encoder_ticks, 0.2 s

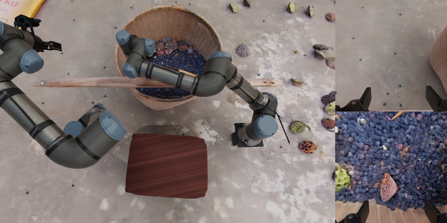R joints -21 -147 -32 -99 88 134, 425 184 329, -1 -14 -99, -91 -42 7, 88. L joints -45 -54 -110 -86 71 41, 374 579 619, 47 0 -88, 1 -100 1, 88. Camera -227 19 1324, 34 -1 -94, -3 -100 0
1809,377,1686,924,3046,3569,88,1537,1439,798,1069,2851,2509,88

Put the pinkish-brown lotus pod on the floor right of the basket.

1814,360,1679,943,3050,3586,88,1537,1439,798,1069,2851,2509,88
